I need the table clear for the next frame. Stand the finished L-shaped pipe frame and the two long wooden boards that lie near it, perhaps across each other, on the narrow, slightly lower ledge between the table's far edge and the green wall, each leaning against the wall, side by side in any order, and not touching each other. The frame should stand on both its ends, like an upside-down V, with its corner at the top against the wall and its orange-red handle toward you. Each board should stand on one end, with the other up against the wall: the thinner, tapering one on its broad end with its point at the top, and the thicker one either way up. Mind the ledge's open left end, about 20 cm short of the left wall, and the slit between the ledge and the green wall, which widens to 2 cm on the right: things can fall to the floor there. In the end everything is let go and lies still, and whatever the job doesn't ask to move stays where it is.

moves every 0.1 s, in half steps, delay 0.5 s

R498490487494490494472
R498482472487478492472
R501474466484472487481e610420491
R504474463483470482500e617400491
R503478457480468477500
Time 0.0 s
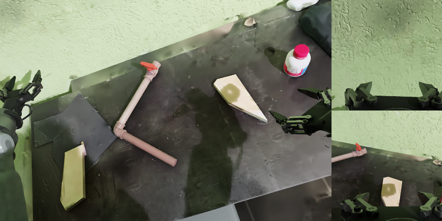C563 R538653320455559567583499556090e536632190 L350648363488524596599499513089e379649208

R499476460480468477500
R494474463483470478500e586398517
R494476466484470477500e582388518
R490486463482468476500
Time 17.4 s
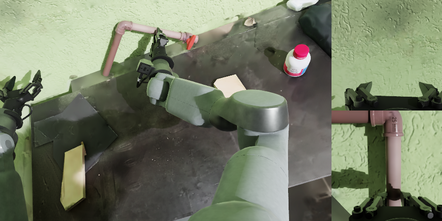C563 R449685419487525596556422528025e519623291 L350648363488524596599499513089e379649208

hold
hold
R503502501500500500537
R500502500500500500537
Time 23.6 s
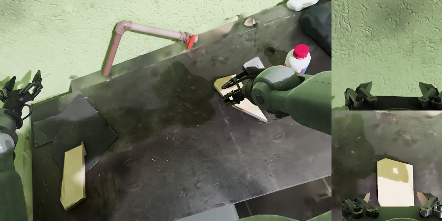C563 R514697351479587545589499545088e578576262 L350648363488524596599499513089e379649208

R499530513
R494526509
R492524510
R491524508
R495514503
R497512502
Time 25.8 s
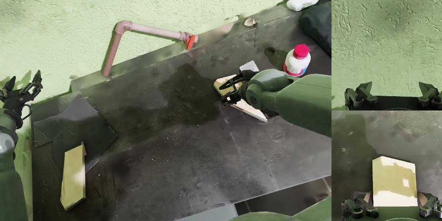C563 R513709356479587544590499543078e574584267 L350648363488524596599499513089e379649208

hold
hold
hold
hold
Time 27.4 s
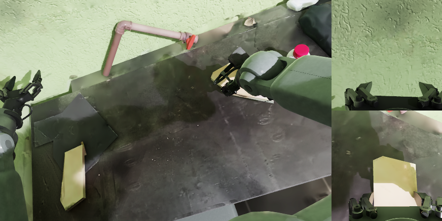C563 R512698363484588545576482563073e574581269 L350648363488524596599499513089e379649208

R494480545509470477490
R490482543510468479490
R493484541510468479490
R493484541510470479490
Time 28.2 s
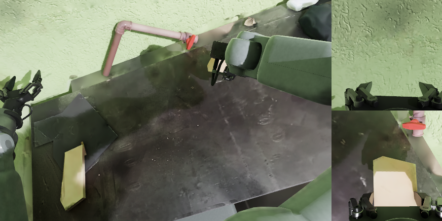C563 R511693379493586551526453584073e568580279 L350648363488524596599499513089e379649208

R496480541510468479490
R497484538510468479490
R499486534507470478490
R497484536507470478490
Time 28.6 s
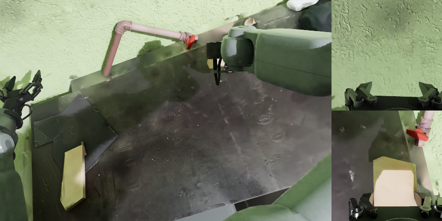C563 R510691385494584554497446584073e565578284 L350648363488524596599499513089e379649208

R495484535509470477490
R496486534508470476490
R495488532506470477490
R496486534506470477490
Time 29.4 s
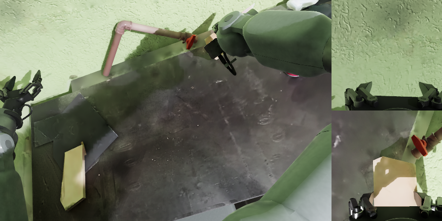C563 R509686399495580560443448564073e559574291 L350648363488524596599499513089e379649208

R494490531508470476490
R497490531509472474490
R495492528509472474490
R495494528508472476490
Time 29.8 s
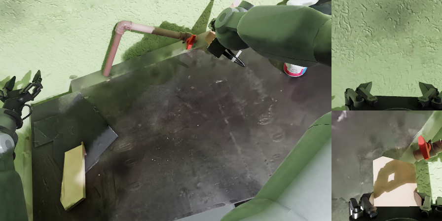C563 R510685403496578562424457549073e557573294 L350648363488524596599499513089e379649208

R495494528508472476490
R497494528509472474490
R493496526508472473490
R495498525508472473490
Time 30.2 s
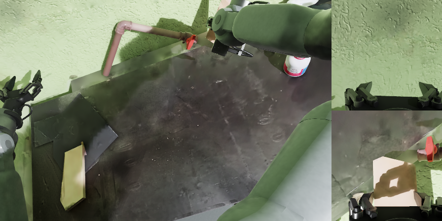C563 R509684410496575566407473526073e553571298 L350648363488524596599499513089e379649208

R492498527509472474490
R496500527508472473490
R496504527508472473490
R495504528508472473490
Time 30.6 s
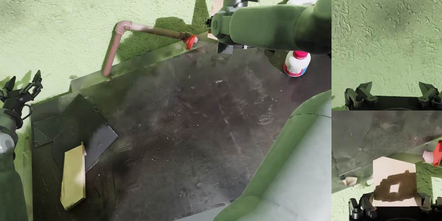C563 R509684414496572569401488507073e549570300 L350648363488524596599499513089e379649208

R495508528508474473490
R493514529509474474490
R492510517506484484490
R497514509501494494490
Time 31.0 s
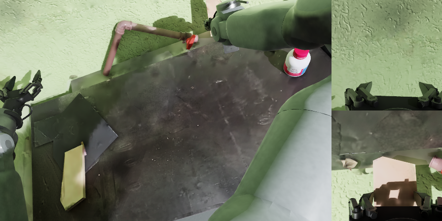C563 R508684420495568573402511484073e544570304 L350648363488524596599499513089e379649208

R496514512
R497514514
R495512511
R494508509
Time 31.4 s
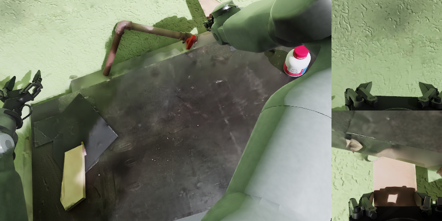C563 R508686424494565576408527470073e539571307 L350648363488524596599499513089e379649208

R496506508
R494506509502500499490
R494506509
R493506507
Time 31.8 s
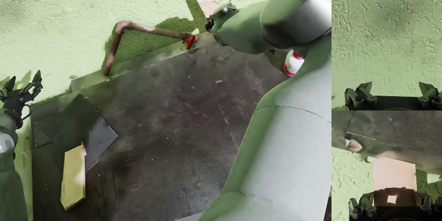C563 R508689426494565576410529468073e535574308 L350648363488524596599499513089e379649208

R496502505
R497500502
R497498502
R497496502
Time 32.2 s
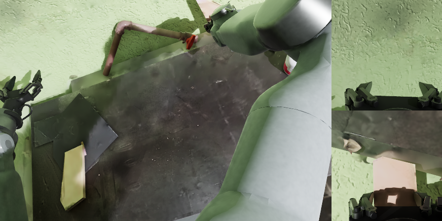C563 R507691428495565576410530468073e533576309 L350648363488524596599499513089e379649208

R497496502
R497496502
R498496504
hold
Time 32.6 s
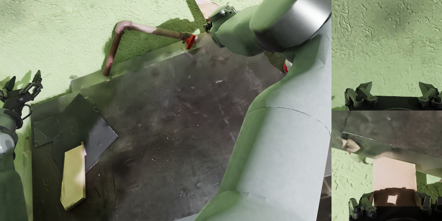C563 R507692428494565576410529468073e532577309 L350648363488524596599499513089e379649208

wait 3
R500504500
R500508500
R500514500
R499512498
R499512498
R500512500
R502514499
R501510497
R501510497
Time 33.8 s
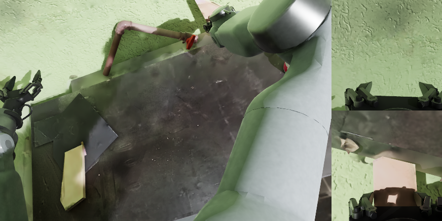C563 R507693429494565576410529468073e532578309 L350648363488524596599499513089e379649208

R500512500
R500514500
R499510498
R501508497
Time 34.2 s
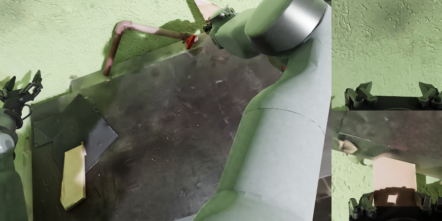C563 R507694429494565576410529469073e531579309 L350648363488524596599499513089e379649208

R502508499
R502508499
R499508498
R499508498
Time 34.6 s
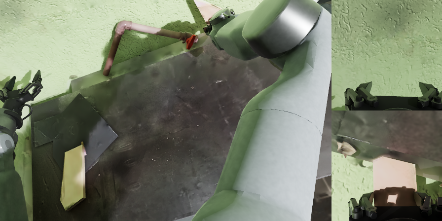C563 R507696429494565576410529469073e530580310 L350648363488524596599499513089e379649208

R501508497
R502508499
R502508499
R501508497
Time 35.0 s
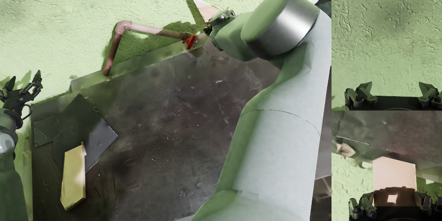C563 R507697429494565576410529469073e529581310 L350648363488524596599499513089e379649208

R501510497
R501510497
R501512497
R500500500
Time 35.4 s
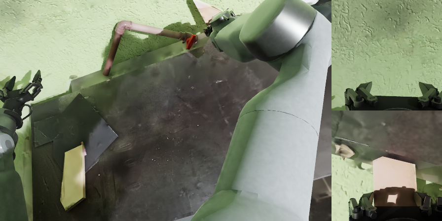C563 R507698429494565576410529469073e529582310 L350648363488524596599499513089e379649208

R500500500500500500490
hold
R502504499
R503504498
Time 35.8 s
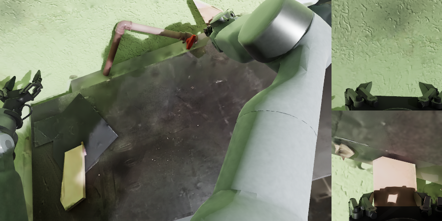C563 R507698430494564577410529469073e528583310 L350648363488524596599499513089e379649208

R503502498500500500517
R501502497500500500517
R501502497500500500514
R502502499500500500505
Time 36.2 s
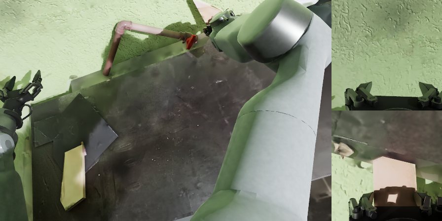C563 R506698430494564577410529469073e528583310 L350648363488524596599499513089e379649208

hold
hold
hold
hold
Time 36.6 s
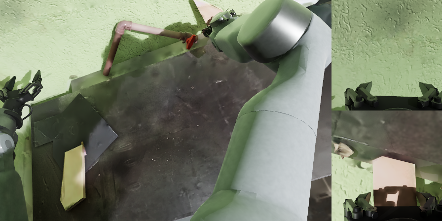C563 R506698430494564577410529469088e528583310 L350648363488524596599499513089e379649208

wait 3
R502494492 L517512503499494491500
R502488484 L533524507498490482500
R503482483 L550532507496488476500e532504505
R503480483 L552538506494488477500e524502503
R501472473 L557542505491492479500
R500466461 L557542505489492481500
R500458461 L555540507489492483500e522500512
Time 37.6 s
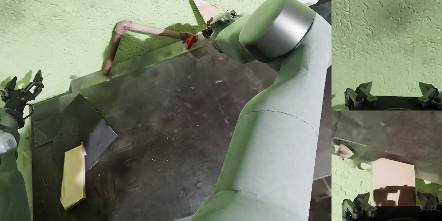C563 R507698429494564577410529469088e529582309 L351649364486525596599496516089e382650209

R503454462 L557538505487494485500e508498512
R503448464 L553538503484496491500
R504448466 L553536503484496494500
R502466482 L556538501482500495500e503498519
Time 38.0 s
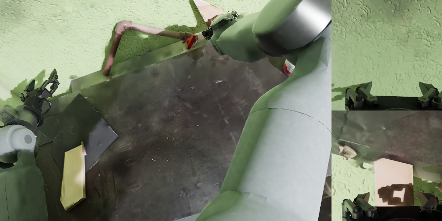C563 R507693423494564577410529469088e536575308 L363658365482533593595480526089e390650211

R501486494 L555538499481502496500e490498521
L548538497479502504500
L549538494477504508500
L548540489474508515500e388480541
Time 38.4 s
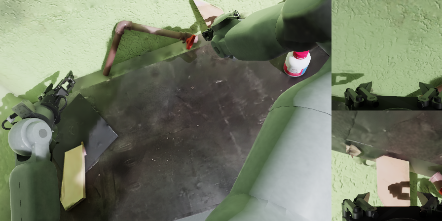C563 R507685416494564577410529469088e542568305 L372665365481543588592475532089e394650213

L545538489473510521500
L542534487472512523500
L537534483471514524500
L523530480474514529500
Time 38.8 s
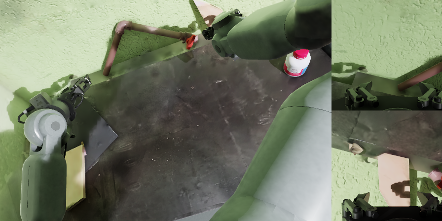C563 R507682415494564577409529469088e545565303 L384674364482558580591480535089e388648220

L522528478475514531500
L519528475478516532500e455442573
L512524478479516533500e464440572
L502524474479516533500
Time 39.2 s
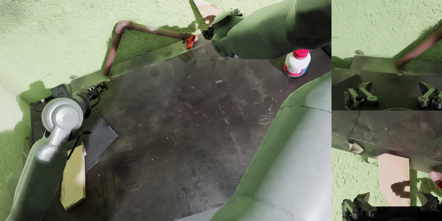C563 R507682415494564577410529469088e545565303 L393682360478571567595500531089e371642231

L502520474481518532500
L503520472482520531500e479436562
L500516471482522531500
L492514470483524528500
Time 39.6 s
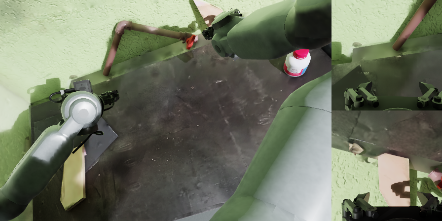C563 R507682414494564577410529469088e545565303 L397688355470576558595522520089e361633244

L493516464480528523500
L485512460477528520500e477394563
L476508461478528517500e485386563
L472504458475528512500
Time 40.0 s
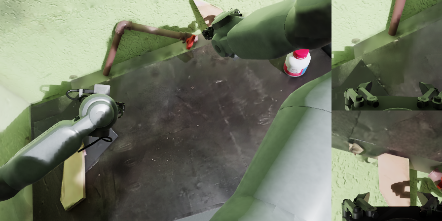C563 R507682414494564577410529469088e545565303 L398692348461576552590544503089e357620257

L473506453471526507500
L469502453471520496500
L466500453469516490500e498366530
L458494456469506487500e499374520
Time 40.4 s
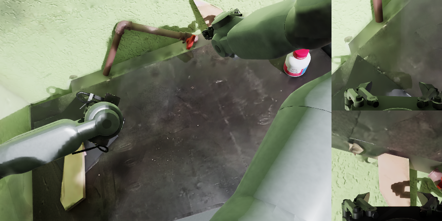C563 R507682414494564577410529469088e545565303 L396697339459579546579556476089e354600270

L458494459470500484500
L460494462469498480500
L457494461471496478500e511416502
L454492468473490482500
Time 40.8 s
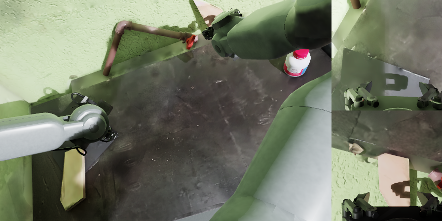C563 R507682414494564577410529469088e545565303 L391699328468590532576544452089e352578277

L457494468474486483500
L460494469476478485500e521462505
L459492467477474487500e527464508
L459492472482472491500
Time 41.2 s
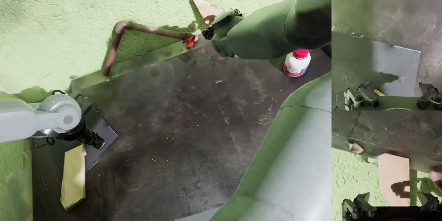C563 R507682414494564577410529469088e545565303 L386699317484598509582518445089e352559279

L458494470484468494500
L467494469488464496500
L468496473491466501500
L476498482494480502500
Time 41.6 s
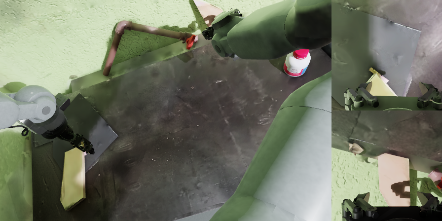C563 R507682414494564577410529469088e545565303 L380698309498599488590496456089e355550279

L479498483497482507500
L487496485500478507500
L488498482499482506500
L488500486498486504500
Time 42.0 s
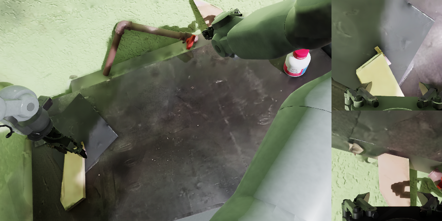C563 R507682414494564577410529469088e545565303 L374697302507598479598489481089e357547279

L489500491499486506500
L492498491500486507500
L492498488498488508500e482500491
L493498490498488508500e475504488
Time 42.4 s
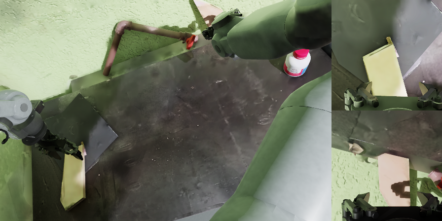C563 R507682414494564577410529469088e545565303 L371697299506598479600493493089e357545279

L499500491501486504500
L502502492499492503500
L498500494
Le486504493
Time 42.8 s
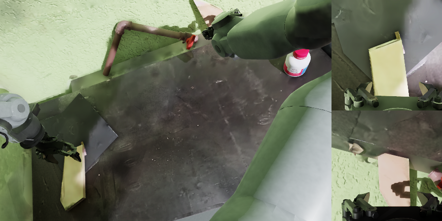C563 R507682414494564577410529469088e545565303 L368696297502598479600499505089e355544278

Le486504493
hold
hold
hold
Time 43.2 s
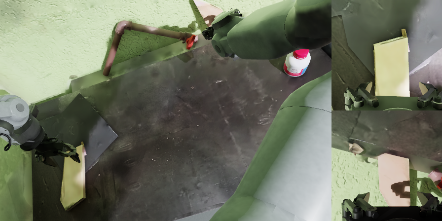C563 R507682414494564577410529469088e545565303 L369696296502598478599501511089e353544277

hold
hold
hold
hold
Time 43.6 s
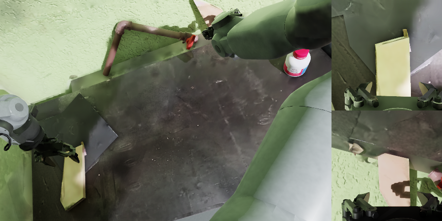C563 R507682414494564577410529469088e545565303 L368696296501598478599501511089e351546276

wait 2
L493520500
L486536500
L488534501e477536494
L492528503e477532491
L501524502
L502522499
L501512502
L501510502
L501512502e488516493
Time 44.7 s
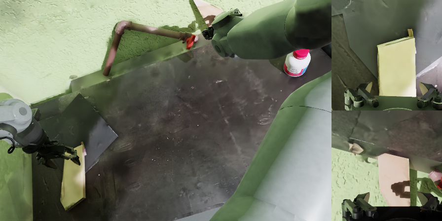C563 R507682414494564577410529469088e545565303 L366703295501598478599501511089e349551276

L503516501e487518494
L503516501
L500514500
L498508501
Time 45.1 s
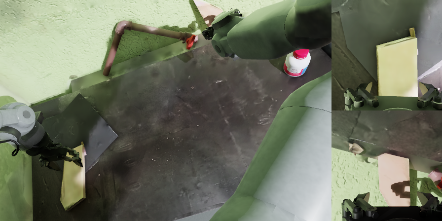C563 R507682414494564577410529469088e545565303 L366706295501598478599501511089e348555276

L499504503
L501500504
L501500504
L501500504
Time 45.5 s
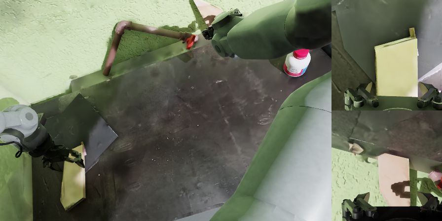C563 R507682414494564577410529469088e545565303 L366709294501597478599501511089e347557275

L501500504
hold
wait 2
L501500502502500499460
L500500500500500500460
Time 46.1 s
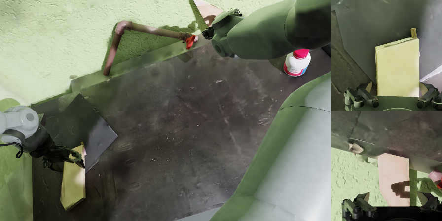C563 R507682414494564577410529469088e545565303 L366709294501598478599501511089e347558275

L501500497500500500460
L499500498500500500460
L499500498500500500460
hold
hold
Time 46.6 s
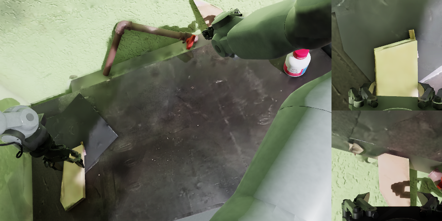C563 R507682414494564577410529469088e545565303 L366709295502598479599501511080e347558275

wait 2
L500480500
L500460500
L502452521507502507490
L505456535512506514490
L512464547513508515490
L512470554513508515490e506488501
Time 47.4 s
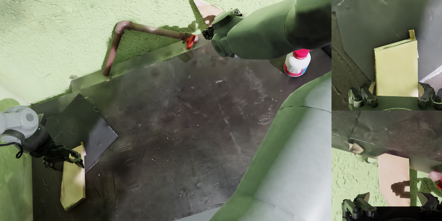C563 R507682414494564577410529469088e545565303 L366708294502598478599501511080e347556275

L510474558514508514490e495502496
L514478560517504510490
L512482557515504512490
L510480561516506513490e499510503
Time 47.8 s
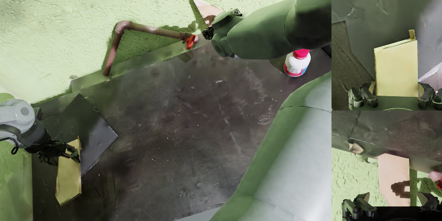C563 R507682414494564577410529469088e545565303 L366700300493599485599508509080e348550275

L507480565518506512490e488518496
L511482563517504508490
L511482563518506509490
L507480565519506511490e498518501
